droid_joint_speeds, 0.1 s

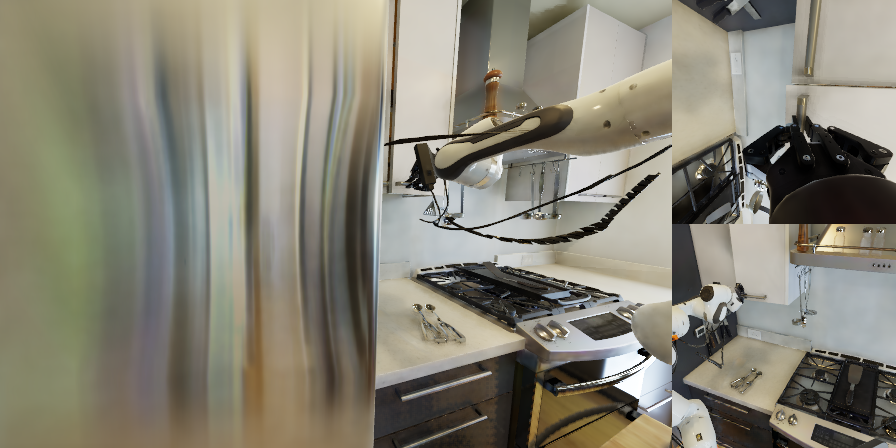R joints -38 -26 47 -121 31 172 77, 645 145 537, 94 7 -35, 34 3 94, 17. Camera -61 706 444, 94 -34 -9, -33 -94 2

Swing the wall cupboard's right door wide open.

[0.90, -0.07, -0.81, -0.18, 0.45, -0.05, -0.81, 1.00]
